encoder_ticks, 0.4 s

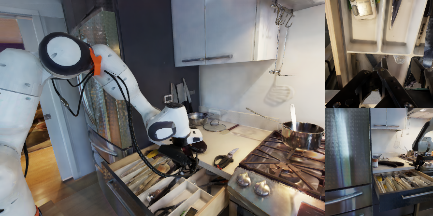R joints -9 25 -11 -123 23 158 -31, 577 -218 23, 20 -1 -98, 15 99 2, 42. Camera 1 -564 506, 75 61 -25, 62 -78 -8
1945,2335,1923,651,2305,3848,1696,42

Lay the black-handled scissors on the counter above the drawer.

1976,2267,1907,523,2302,3914,1735,42
